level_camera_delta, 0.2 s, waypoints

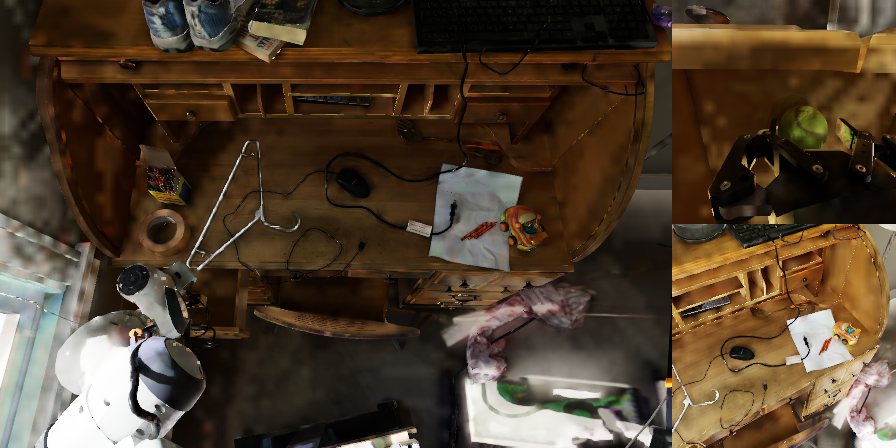R -429 1183 191, 0 100 0, -100 0 1, 80. Camera 1222, 0 94 35, 100 0 0

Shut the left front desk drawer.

R500481498501500499499
